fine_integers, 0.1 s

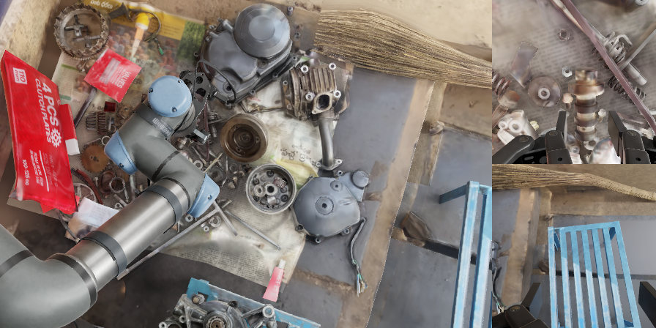R 370 -459 446, 50 1 -87, 2 -100 -1, 88. L 536 295 46, 0 0 -100, -29 -96 0, 41. Camera 265 75 1532, 16 4 -99, 27 -96 0
37042,-45852,44611,-30261,-234,-8024,8758,53597,29506,4633,31076,-4548,51,4074

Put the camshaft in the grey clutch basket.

37043,-45852,44611,-30262,-234,-8024,8760,53516,29496,2790,31075,-4576,18,4096
